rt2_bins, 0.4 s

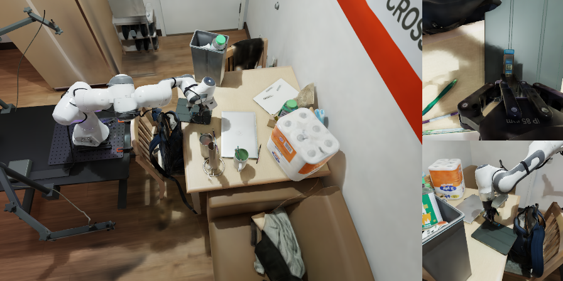R 669 75 56, -17 6 -98, 24 97 2, 18. Camera 608 -884 1504, 6 46 -89, 99 -13 1

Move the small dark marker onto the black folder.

0 119 158 124 128 129 128 255
